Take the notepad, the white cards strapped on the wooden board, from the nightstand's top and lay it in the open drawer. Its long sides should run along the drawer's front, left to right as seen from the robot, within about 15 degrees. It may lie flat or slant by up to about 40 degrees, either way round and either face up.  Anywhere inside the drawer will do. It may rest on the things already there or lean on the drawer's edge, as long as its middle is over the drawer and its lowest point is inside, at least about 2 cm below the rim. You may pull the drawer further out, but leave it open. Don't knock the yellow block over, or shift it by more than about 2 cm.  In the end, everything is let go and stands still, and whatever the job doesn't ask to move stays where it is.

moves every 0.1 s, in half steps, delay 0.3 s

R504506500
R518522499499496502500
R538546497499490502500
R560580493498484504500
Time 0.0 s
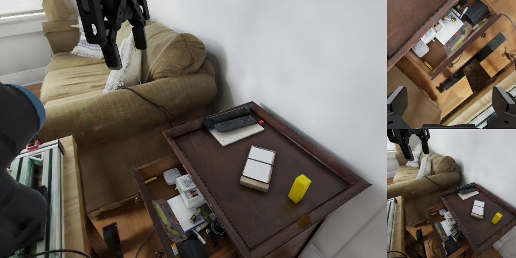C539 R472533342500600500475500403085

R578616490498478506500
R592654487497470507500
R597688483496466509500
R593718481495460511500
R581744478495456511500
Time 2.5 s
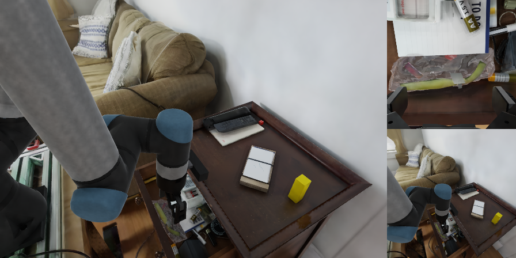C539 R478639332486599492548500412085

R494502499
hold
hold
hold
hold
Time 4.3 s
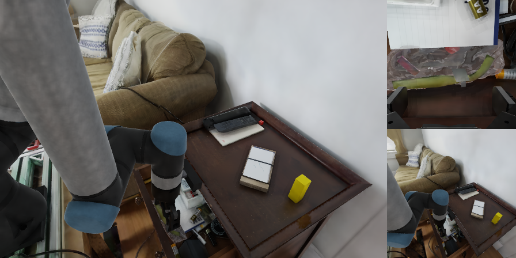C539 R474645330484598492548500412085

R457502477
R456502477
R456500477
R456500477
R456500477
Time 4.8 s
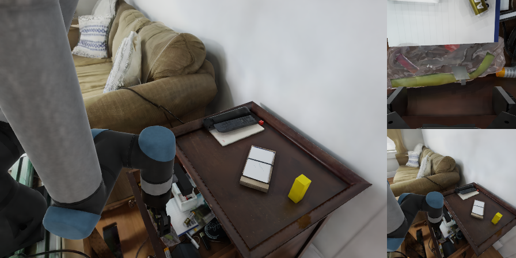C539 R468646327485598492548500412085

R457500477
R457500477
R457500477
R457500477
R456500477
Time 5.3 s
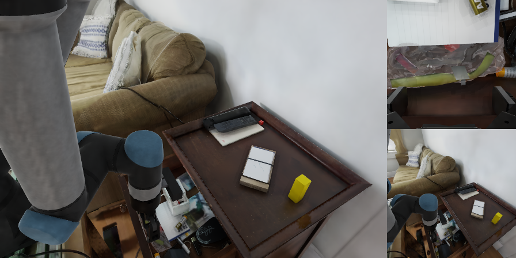C539 R462646323485598492548500412085

R459496478
R461492479
R482472490
R504452502
R535426519
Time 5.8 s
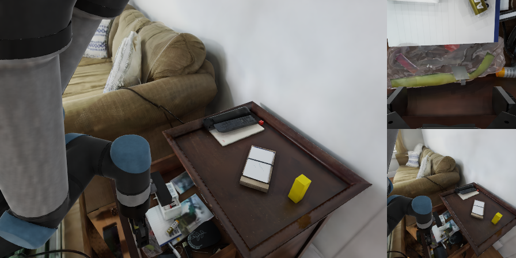C539 R456646320485598492548500412085

R559404534
R586388548502498496500
R605378560503498493500
R616374565506498485500
R593402553506500487500
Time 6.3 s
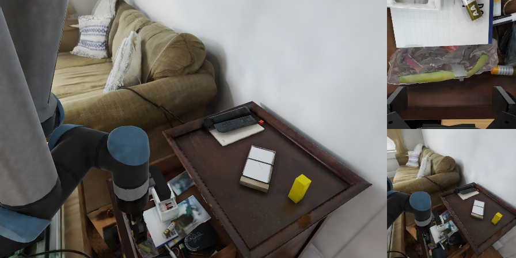C539 R456640320484598492548500412085

R594402555509500484500
R587412550510500482500
R585414550511500479500
R573426542510500481500
R561440535510498481500
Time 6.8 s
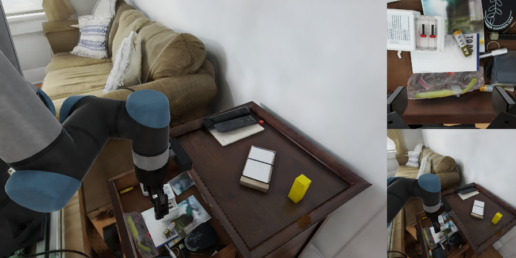C539 R471623328489599494548500412085

R544458525508498486500
R528472516505498489500
R518482510502500494500
R512488507
R508492506
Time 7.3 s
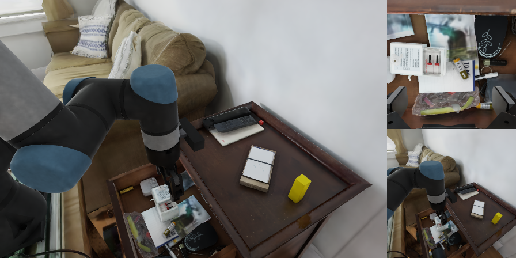C539 R481613334498600499548500412085

R507494505
R505496504
R504496502
hold
hold
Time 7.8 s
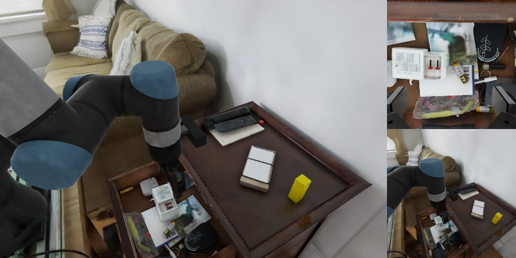C539 R482612335499600500548500412085

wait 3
R510502502500496500500
R542502509500488500500
R589502521500476500500
R641506536500462500500
R690514555500448500500
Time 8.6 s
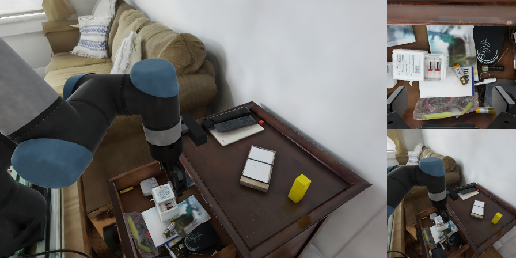C539 R483611335500600500548500412085

R725524574500438500500
R745536594500430500500
R690534579499446502500
R687544591499444502500
R676552597499446502500
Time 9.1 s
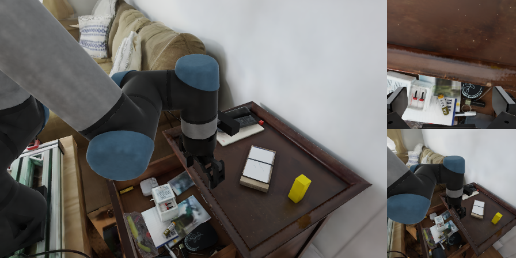C539 R502612339501600500562500422085

R669558603499444502500
R651560599499448502500
R615552582499460502500
R574538556499472502500
R542526535500484500500
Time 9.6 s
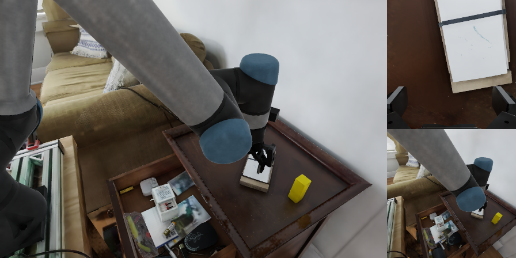C539 R535618354500600500585500447085

R518518519500492500500
R507512509
R502510505
R499508502
R499508502
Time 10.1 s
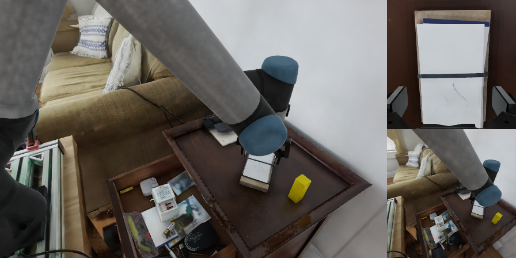C539 R547622363501600500591499460085

R500506500
hold
hold
hold
hold
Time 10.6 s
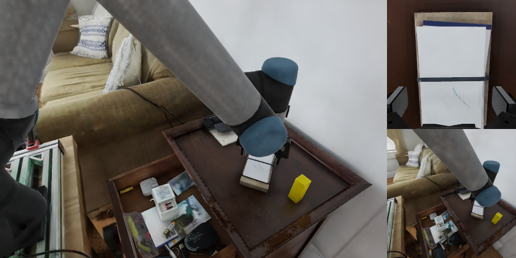C539 R547623363500600500592500460085

hold
R502504496
R502508494
R503512493
R503516493
R503518493
R503518493
R503518493
R502514494
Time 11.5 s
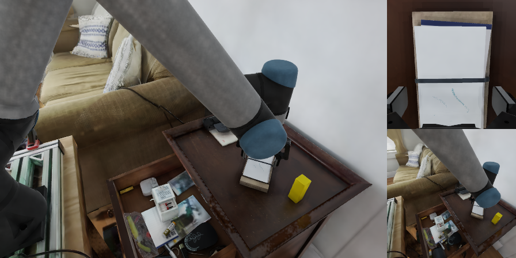C539 R547625363500600500592500460085

R502514494
R501512494
R500512496
R500512496
R500512496
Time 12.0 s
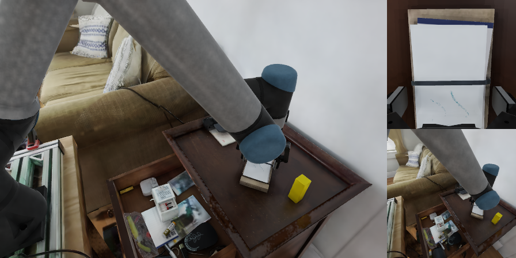C539 R547627363500600500592500460085

R500510496
R500510496
R500510496
R500510496
R500510496
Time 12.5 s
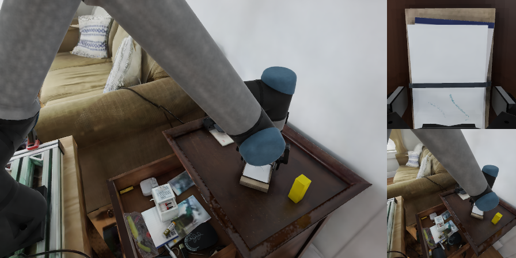C539 R547629363501600500592499460085

R500510496
R500510496
R500510496
R500510496
R500508496
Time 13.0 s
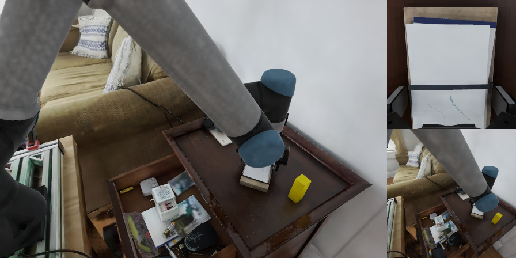C539 R547630363501600500592499460085

R500506496
R500504496
R500502496
R500502496
hold
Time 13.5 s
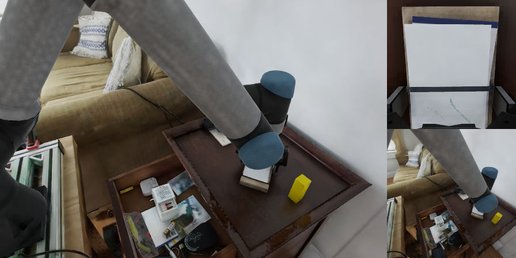C539 R547631362501600500592499460085

hold
hold
hold
hold
R497500501499498502495
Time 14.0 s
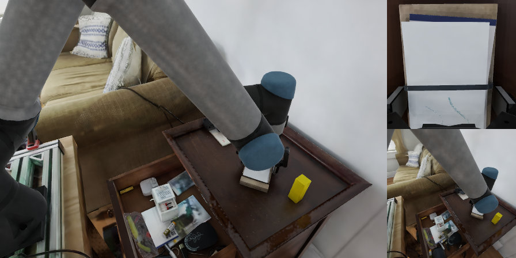C539 R547631362501600500592500460085

R499500502499498502495
R499500502499498502489
R499498502500500500489
R502496501500500500481
R502496501500500500482
R502484501500500500483
R502474501500500500483
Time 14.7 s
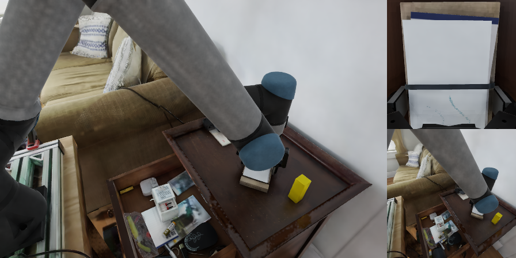C539 R547631362500600500592500460079

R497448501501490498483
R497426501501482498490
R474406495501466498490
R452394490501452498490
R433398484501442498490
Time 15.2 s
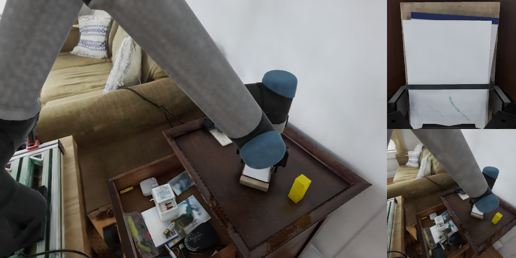C539 R547629362499600500592501461079

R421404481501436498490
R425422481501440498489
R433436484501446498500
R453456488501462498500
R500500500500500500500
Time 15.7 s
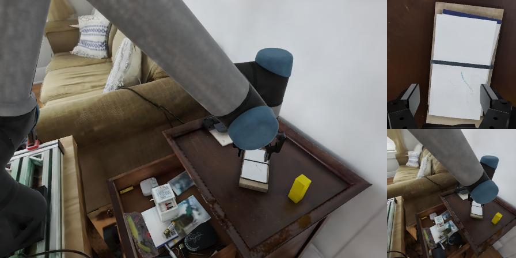C539 R541617361499600500598501482062

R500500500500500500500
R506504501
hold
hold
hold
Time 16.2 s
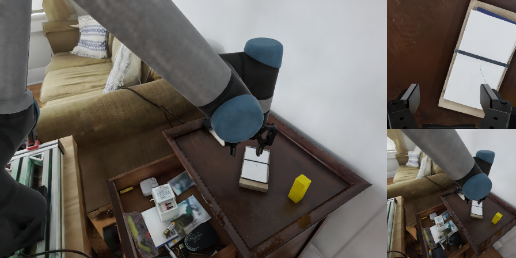C539 R534611359500600500600500500062

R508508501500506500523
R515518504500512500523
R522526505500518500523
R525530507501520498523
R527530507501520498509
